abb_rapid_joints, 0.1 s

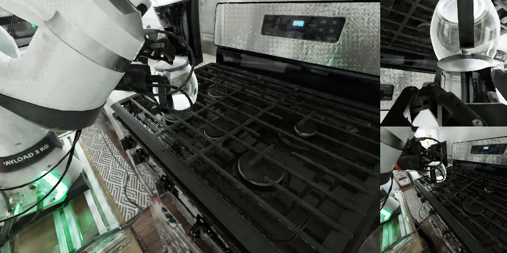R joints -149 34 95 -158 -136 209 53, 347 -54 219, 68 43 -59, -54 84 0, 70. Camera 114 -512 377, 44 67 -60, 78 -62 -13
MoveAbsJ [-149.4,33.9,94.6,-157.7,-136.1,209.3,53.3], vmax, fine, tool0;
g_MoveTo 70.3;

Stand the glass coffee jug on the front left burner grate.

Stop;
